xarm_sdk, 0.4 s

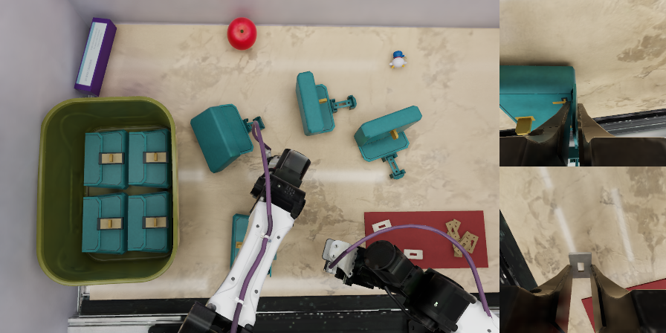R 178 -49 65, 11 50 -86, 95 -32 -6, 22. L 268 116 63, -9 -9 -99, -6 -99 9, 3. Camera 307 199 870, 12 -4 -99, -1 -100 4
right.set_servo_cartesian([177.9, -49.3, 64.8, -175.7, -30.8, 69.2])
right.set_gripper_position(216)
left.set_servo_cartesian([268.3, 115.9, 63.2, 174.6, 4.9, -4.0])
left.set_gripper_position(28)

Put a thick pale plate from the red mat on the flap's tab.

right.set_servo_cartesian([192.8, -12.3, 99.9, -171.8, -54.4, 65.9])
right.set_gripper_position(0)
left.set_servo_cartesian([268.2, 115.9, 63.2, 174.6, 4.9, -4.0])
left.set_gripper_position(0)
